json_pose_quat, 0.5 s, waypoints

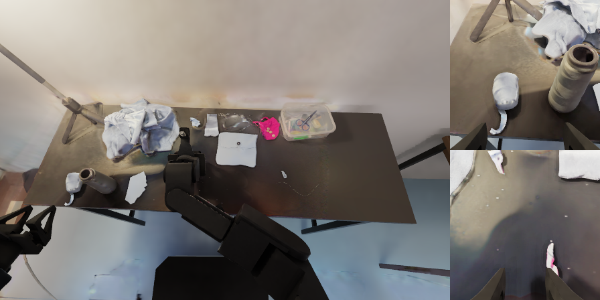R 491 22 43, 60 2 -80, 3 -100 0, 29. L 308 357 149, 87 1 -50, 1 -100 0, 55. Camera 229 -97 659, 43 2 -90, 1 -100 -2
{"right": {"position": [0.491, 0.022, 0.043], "rotation": [0.007, -0.948, -0.014, -0.318], "gripper": 0.029}, "left": {"position": [0.308, 0.357, 0.149], "rotation": [0.004, -0.866, -0.004, -0.500], "gripper": 0.055}}

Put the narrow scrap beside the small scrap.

{"right": {"position": [0.498, 0.008, 0.029], "rotation": [-0.001, -0.950, -0.001, -0.311], "gripper": 0.030}, "left": {"rotation": [0.003, -0.866, -0.005, -0.500], "gripper": 0.056}}
